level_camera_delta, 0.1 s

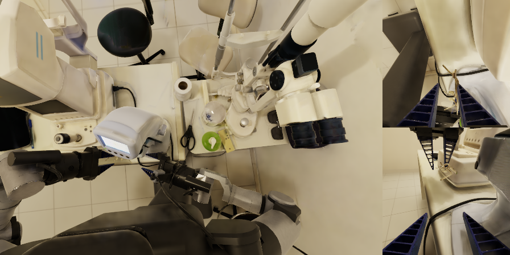R -215 710 -82, -94 21 26, 24 -12 96, 63. L -345 669 -71, 33 94 2, 3 -3 100, 32. Camera 761, -1 99 10, 100 1 0

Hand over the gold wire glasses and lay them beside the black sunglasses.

R500500500500500500499 L523509502501508507468
